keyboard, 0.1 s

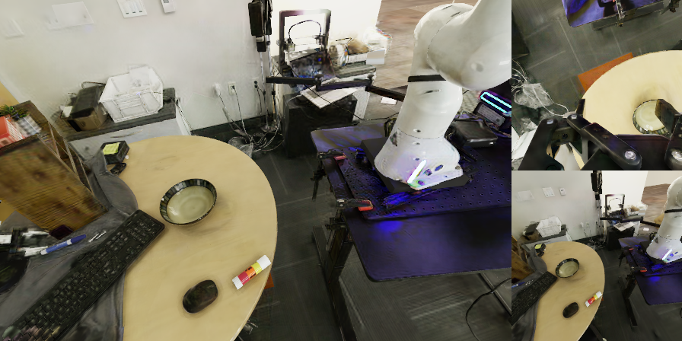R 7 180 635, 5 99 12, -19 12 -97, 88. Camera 661, -7 70 71, 100 10 0

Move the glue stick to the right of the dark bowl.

> a2 f8 s10 q1 x28
